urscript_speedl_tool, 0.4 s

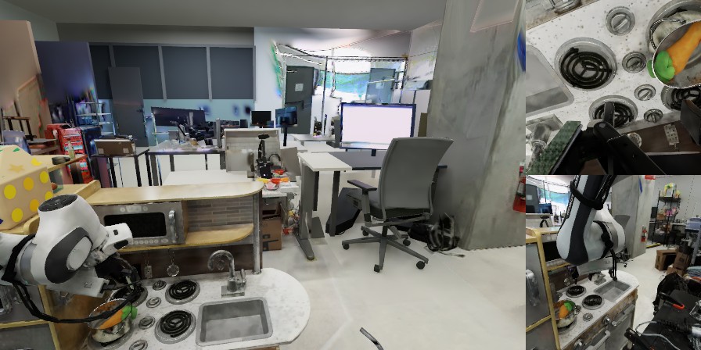R -403 521 635, 7 93 36, -98 0 18, 60. Camera 744, 0 28 96, 100 0 0

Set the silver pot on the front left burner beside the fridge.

halt
